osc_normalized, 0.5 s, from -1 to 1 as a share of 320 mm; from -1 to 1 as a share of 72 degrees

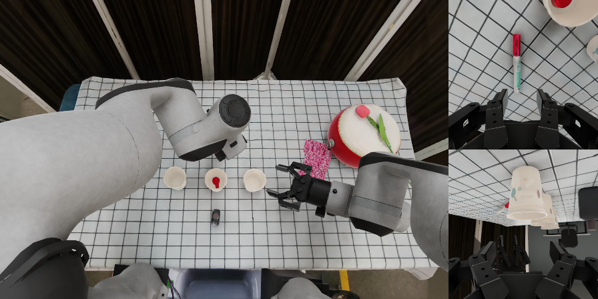R 344 -138 139, 30 88 -36, -95 32 2, 72. L 472 76 128, 22 23 -95, -67 74 2, 40. Camera 158 8 853, 35 2 -94, 9 -100 1

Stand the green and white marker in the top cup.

[-0.071, -0.311, 0.189, -0.297, 0.067, 0.147, -0.70, 0.000, 0.003, -0.004, 0.000, 0.000, 0.000, 0.06]
